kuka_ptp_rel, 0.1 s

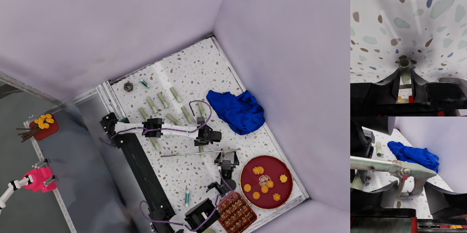R joints 4 120 51 67 -49 -21, 479 -154 102, 60 80 -3, 76 -56 33, 69. L joints -38 149 136 -77 -1 -104, 382 -36 19, 2 0 -100, 91 -41 2, 25. Camera 219 -13 1434, 9 13 -99, 84 -54 0

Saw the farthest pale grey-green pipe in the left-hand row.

R: PTP_REL {A1 -0.76, A2 0.97, A3 1.90, A4 -0.64, A5 -0.10, A6 -0.54}
R: GRIP(30.4)
L: PTP_REL {A1 0.06, A2 -0.02, A3 -0.04, A4 0.02, A5 0.00, A6 0.06}
L: GRIP(0.0)
